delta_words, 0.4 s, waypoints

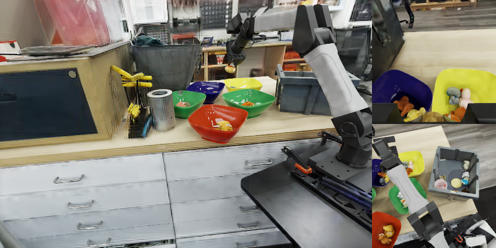R 221 197 963, -15 61 78, 99 9 12, 29. Camera 386, -3 48 88, 100 6 0

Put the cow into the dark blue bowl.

R left 153 down 77 away 45 tipaway 12 ccw 18 tipleft 8 close 2
